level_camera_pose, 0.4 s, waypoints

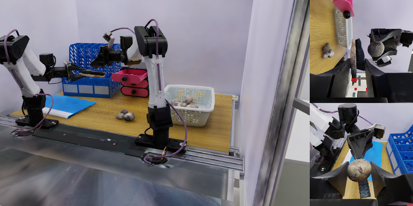R -308 232 1169, -99 0 15, 15 3 99, 47. L -370 289 1177, 95 2 30, 2 -100 1, 32. Camera 493, 0 36 93, 100 0 0
R423558542401500515515503599047 L408572544595502530502400501032

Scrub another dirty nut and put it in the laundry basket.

R421560543401499515515502599002 L408572544596502529501400502000
